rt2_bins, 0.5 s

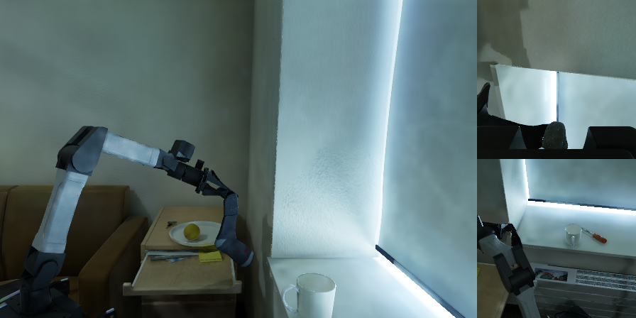R 491 -188 319, 57 -72 -39, 25 -30 92, 18. Camera -311 -813 568, 81 58 -14, 58 -81 1

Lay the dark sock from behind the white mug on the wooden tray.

0 162 159 111 133 132 162 255
